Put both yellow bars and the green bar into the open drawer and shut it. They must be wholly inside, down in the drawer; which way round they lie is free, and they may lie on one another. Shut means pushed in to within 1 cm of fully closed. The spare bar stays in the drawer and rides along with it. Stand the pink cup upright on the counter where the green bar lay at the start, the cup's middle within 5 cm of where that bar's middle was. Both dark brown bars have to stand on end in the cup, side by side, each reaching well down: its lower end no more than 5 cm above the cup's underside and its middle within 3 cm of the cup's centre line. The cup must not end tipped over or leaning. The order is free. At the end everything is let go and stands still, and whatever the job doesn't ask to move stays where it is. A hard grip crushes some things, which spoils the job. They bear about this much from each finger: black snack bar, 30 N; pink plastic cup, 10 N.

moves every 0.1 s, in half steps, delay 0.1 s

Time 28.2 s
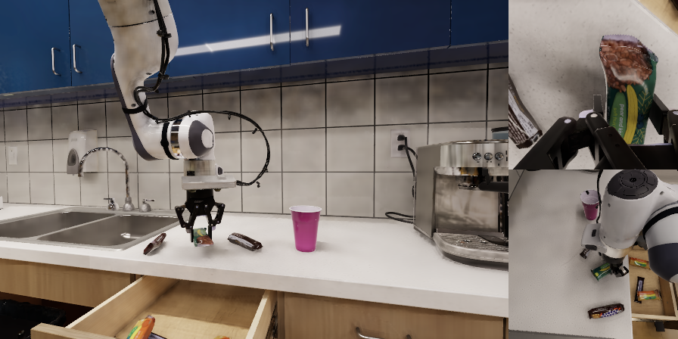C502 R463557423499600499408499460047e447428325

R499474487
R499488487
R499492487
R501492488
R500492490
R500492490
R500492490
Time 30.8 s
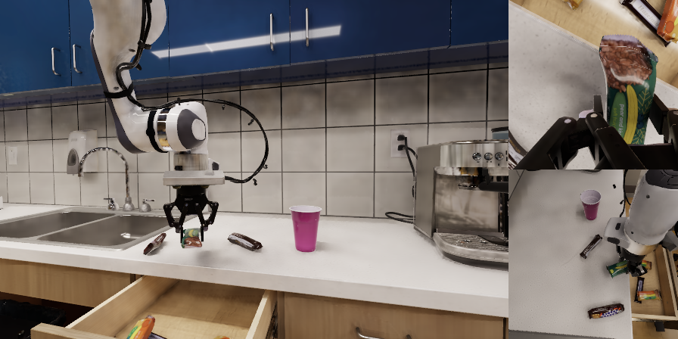C502 R460554406499600499403498477047e445420313

R459516331503556500490
R467556361503548500490
R476590389503540500490
R486622434501528498490
R493642465501520498490
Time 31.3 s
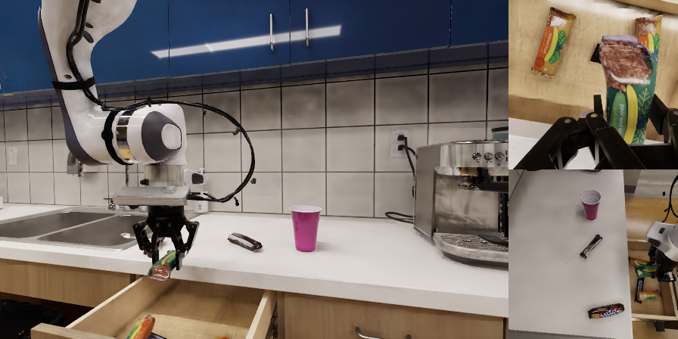C502 R453564380499600500400499504047e443416304

R497652493500514500490
R499656504500512500490
R499642512497510500490
R501626516497508500490
R503598517499508502490
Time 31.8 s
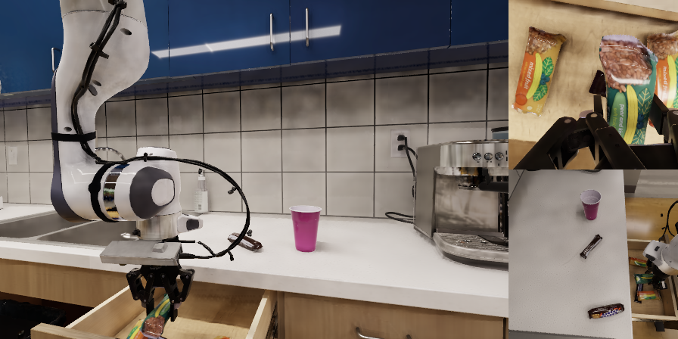C502 R452589377500600500400500507047e445425321

R504574518500508500490
R505548513500508500518
R505528513500508500518
R505514511500508500518
R504506508500508500511
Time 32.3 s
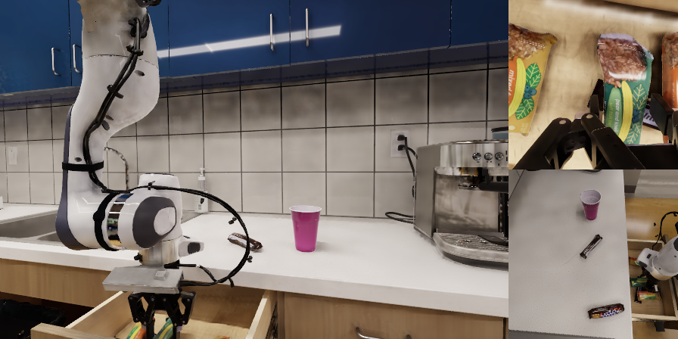C502 R452598378499600500400499507062e446433331

R504506505500508500500
R503506502500506500500
R502506501
R502506501
R500504503
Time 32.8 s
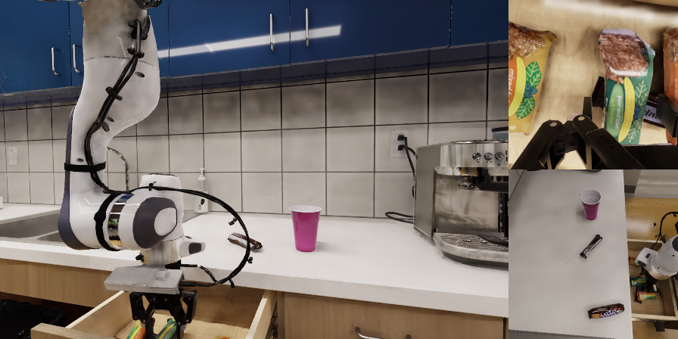C502 R453598379499600500400499510064e446433331

R499502502
hold
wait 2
R498474499
R500448500
R501402498
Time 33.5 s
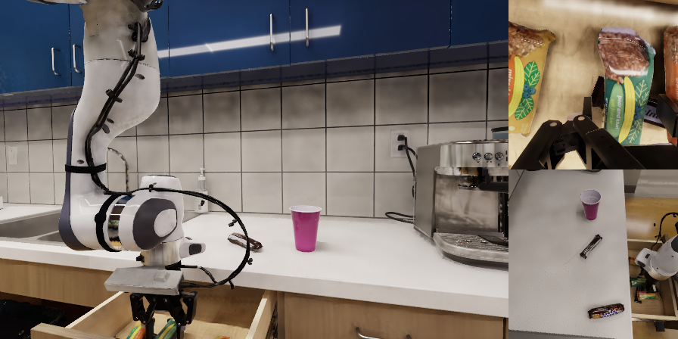C502 R452598380499600501400499510064e445432329

R500362493
R502342460494504501500
R500338424489506502500
R500376375483510503500
R500416341478512504500
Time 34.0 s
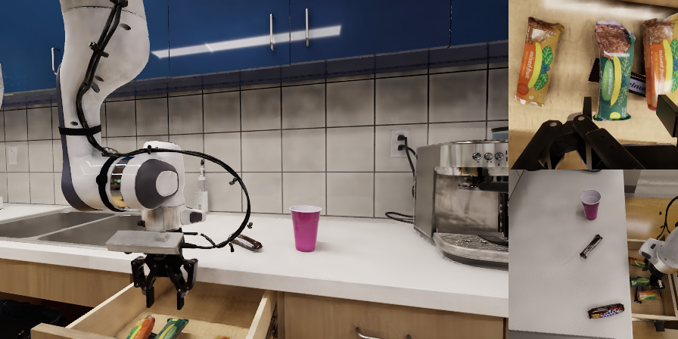C502 R452577378498600498401498512064e444421314

R501452319473512503500
R502474315473512503500
R502486317474512501500
R504492321474514501500
R509528349486512500500
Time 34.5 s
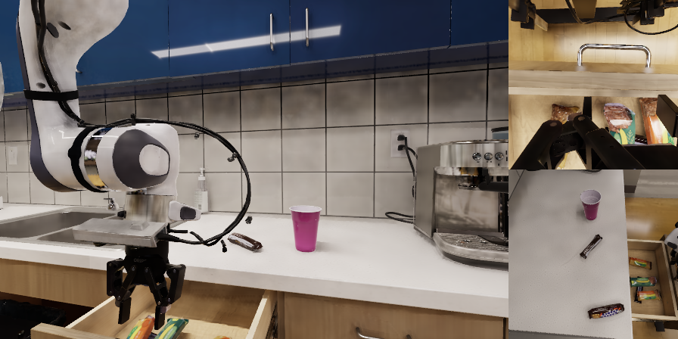C502 R452573348494598482402498521064e444414300

R513564379494508498500
R514598419506504495500
R513624448513502495500
R511626471515498496500
R508622481515496496500
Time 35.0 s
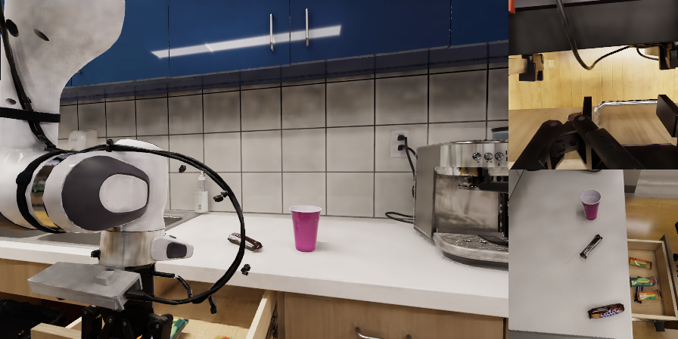C502 R453587334496599488403499526064e446418308

R505600489511496498500
R502578497510498500500
R502550501504498501500
R501528506
R501512506
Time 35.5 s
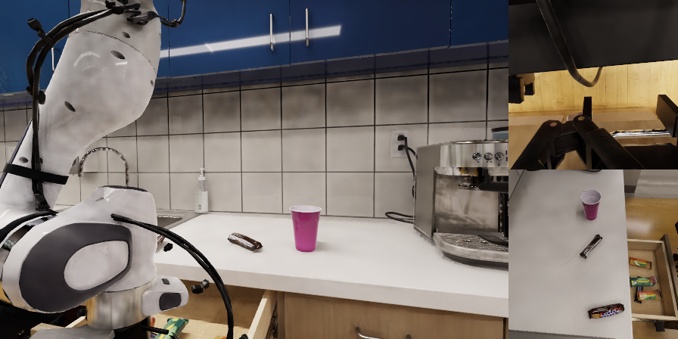C502 R454601332498600493403500526064e453432328

R501502506
hold
hold
hold
R503498500
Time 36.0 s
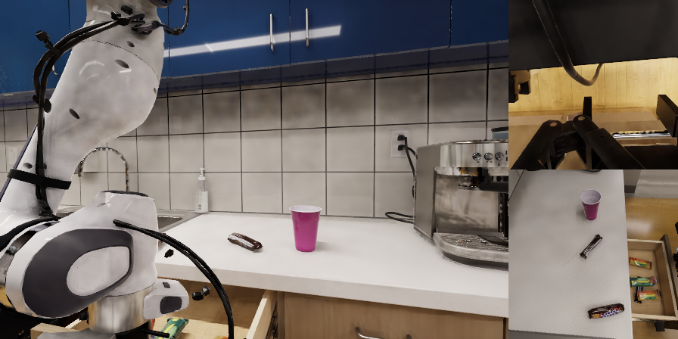C502 R454602333498600493403500525064e454433330

R501498498
hold
hold
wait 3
R503498507503500500500
R506498516506500499500
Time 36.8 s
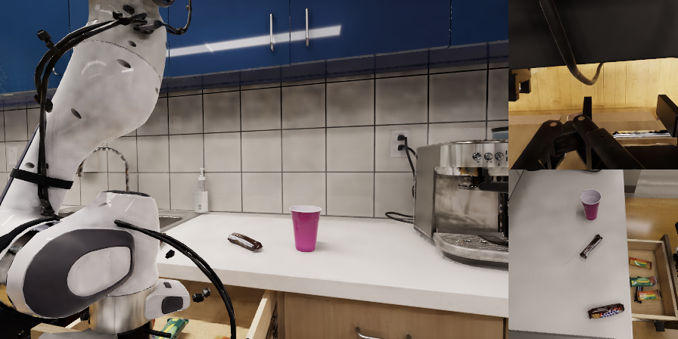C502 R454602333498600494403499524064e455433329

R507500525507500497500
R508502530507500497500
R513504554511504498500
R519506580517508497500
R528508613524512497500
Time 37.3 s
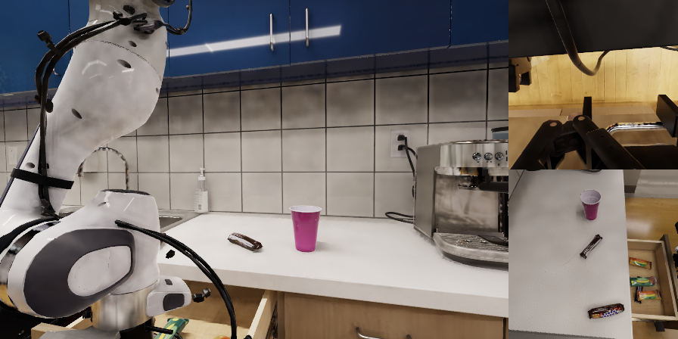C502 R455601336499600497403499525064e456434330

R533508636530516496500
R537510649532520496500
R537510652532522496500
R535512648532522496500
R533512644531522498500
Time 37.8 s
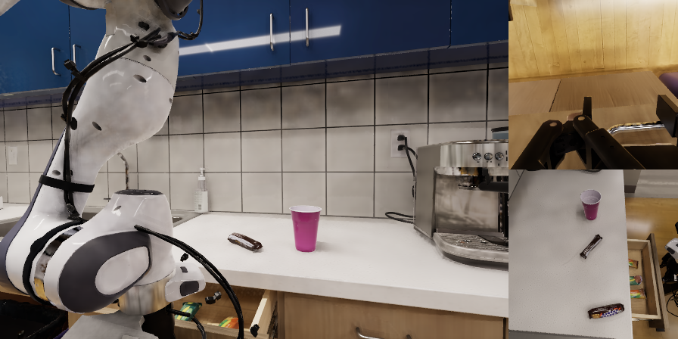C502 R460602356502599513405498531064e459437332

R532514641531524498500
R533514639530524499500
R533514639530522499500
R533514639530522499500
R531514625528520498500
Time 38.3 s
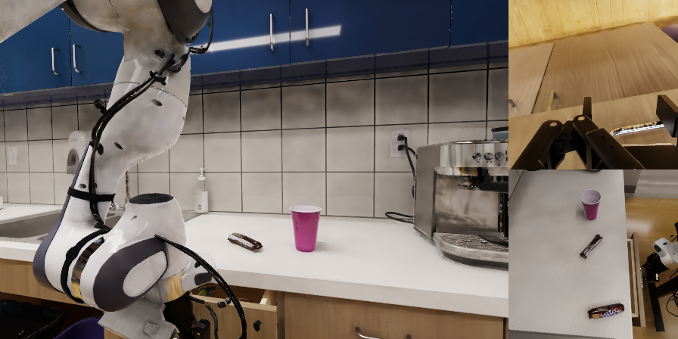C502 R465602377506596529408494540064e462444337

R528512613526520499500
R523512592517516500500
R519512577512512501500
R515510565509508501500
R513508558506506502500
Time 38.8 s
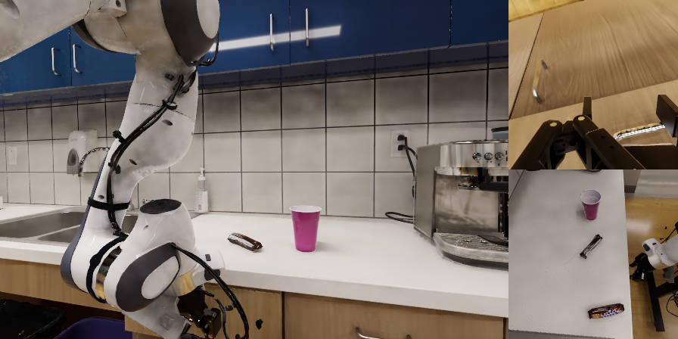C502 R469603391509592537411491544064e463449340

R508508545503506502500
R506508533500506503500
R504508525500506503500
R503508520
R502508518
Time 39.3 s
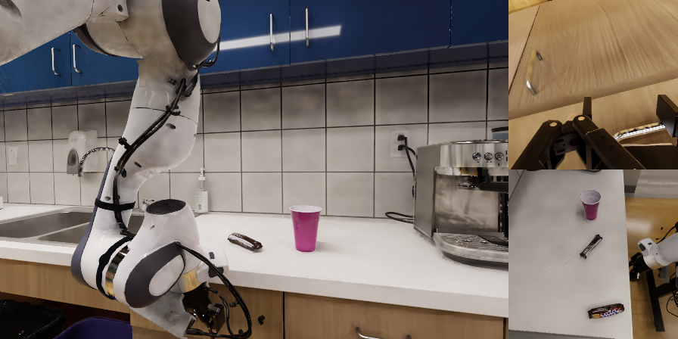C502 R470603395509592538411490544064e463450340

R501508516
R501506516
R501504513
R500504507
R499502504
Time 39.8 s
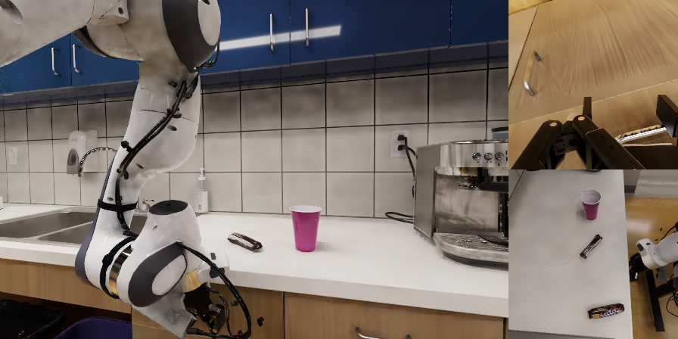C502 R470604396509592538412489546064e463451341

R499498504
R499496504
R500496503
R500496503
R500496503
R500496503
R500496503
R500496503
R500496503
R502488480496494495500
R505478455490490490500
R519444432488490486523
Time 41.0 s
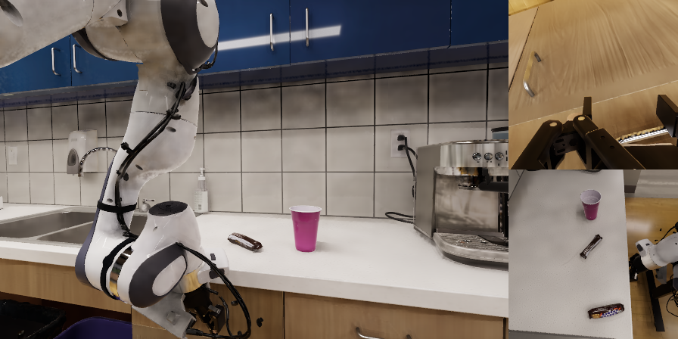C502 R470604396510592538412490546064e461449340

R529412410486490482523
R538378412490494486520
R542356420496500488511
R546348425500504490500
R547350423500506493500
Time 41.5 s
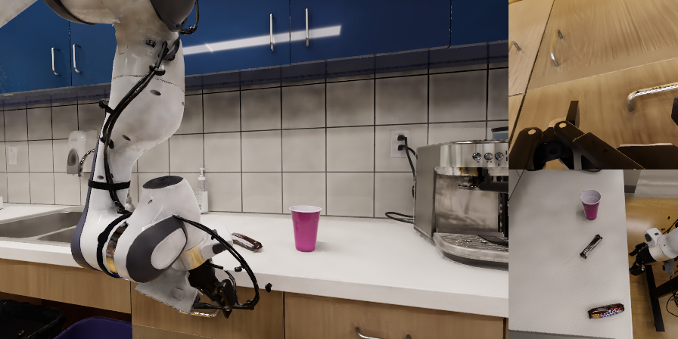C502 R479585392519590541411497546087e456436331

R554360435500504493500
R561368445503504492500
R576386466503504492500
R587402481503504492500
R598428501503502492500
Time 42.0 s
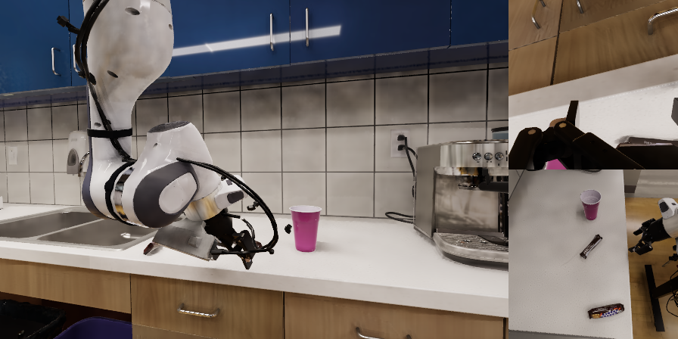C502 R492558393526584548414497552087e453421313

R605448521503500492500
R609472541503498492500
R614490554501496491500
R610506559500496493500
R607520564499496494500
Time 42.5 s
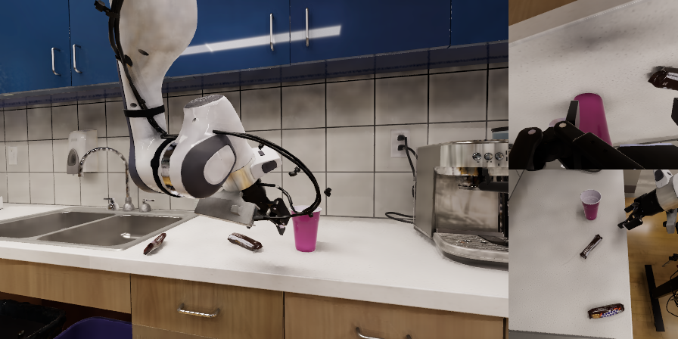C502 R513544404533577555416498553087e457420309

R591528558500496497500
R576532552498498499500
R555536537497498500500
R536536526496498502500
R515538510495498504500
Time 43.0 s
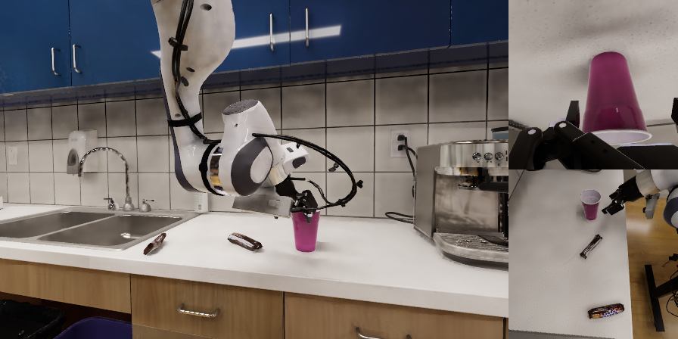C502 R529542416536573558415500553087e465425314

R502538497494498505500
R496538488492498504500
R493538483492496504500
R491538481492496504500
R492538480492498504500
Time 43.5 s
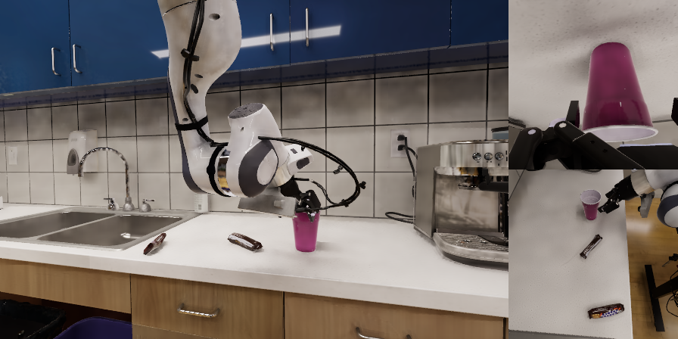C502 R530543418536573558415500553087e467426316

R494534481492498504500
R493522485495498504500
R494510491
R496502492
R496498495
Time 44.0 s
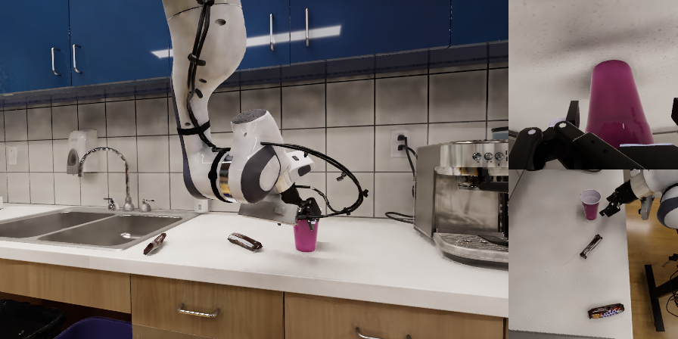C502 R530548415534575556415500552087e468427316

R497496498
R497494498
R498494499
R500494497
R500494497
R500494497
